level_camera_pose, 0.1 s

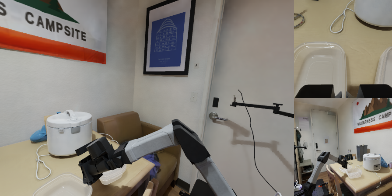R -235 452 459, -75 57 35, 42 -1 91, 7. Camera 520, 1 14 99, 100 -7 0
R441613365425557535542499591007

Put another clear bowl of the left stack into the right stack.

R441599365425557535542499591000
